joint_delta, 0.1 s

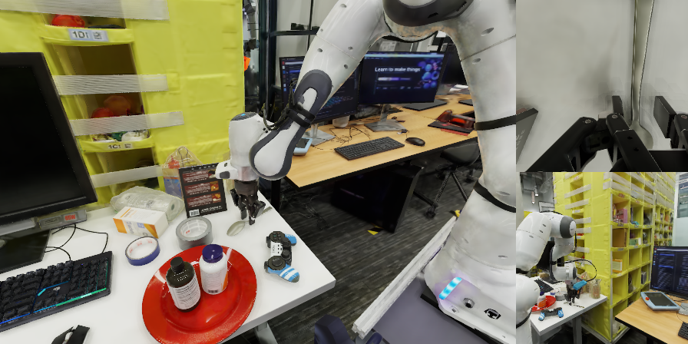R joints 1 32 21 -124 -22 151 -58, 223 -507 19, 0 1 -100, -11 99 1, 36. Camera 579 -16 533, -55 -68 -49, -78 63 0

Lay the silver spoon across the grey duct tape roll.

R502503497500493508507499
